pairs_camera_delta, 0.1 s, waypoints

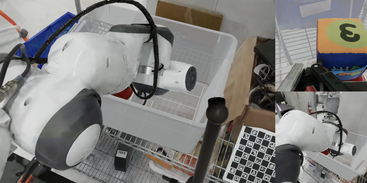R -82 -82 1019, -66 -14 73, 64 -62 46, 68. Camera 907, 0 -60 -80

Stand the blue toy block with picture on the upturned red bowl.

position x=+0 y=+1 z=+0 rotation rx=-0.9 ry=+0.5 rz=+0.0 grip=-40
